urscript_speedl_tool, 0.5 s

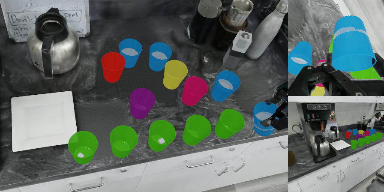R 451 672 411, -26 96 10, -38 0 -93, 70. Camera 854, 13 83 54, 99 -15 0

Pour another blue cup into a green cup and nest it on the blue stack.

speedl(in_tool([-0.001, -0.001, 0.001, 0.00, 0.00, 0.00]), a=5)
rq_move(167)
